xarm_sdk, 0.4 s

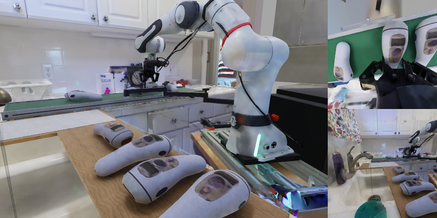R 283 -723 91, 3 -7 -100, 97 25 1, 54. Camera 400 591 237, -16 -96 -22, -99 17 0
arm.set_servo_cartesian([282.9, -722.9, 91.2, 179.5, 4.1, 104.5])
arm.set_gripper_position(523)

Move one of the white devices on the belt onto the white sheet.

arm.set_servo_cartesian([280.6, -725.5, 154.1, 179.7, 4.7, 104.7])
arm.set_gripper_position(139)
